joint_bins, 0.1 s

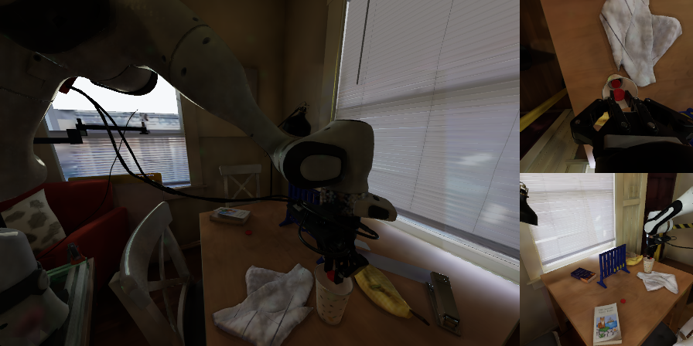R joints -30 35 -9 -96 5 132 -12, 532 -424 132, -2 -2 -100, 48 88 -3, 30. Camera 196 -511 453, 69 69 -24, 71 -71 0

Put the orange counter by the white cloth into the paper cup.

128 129 128 128 128 129 128 1
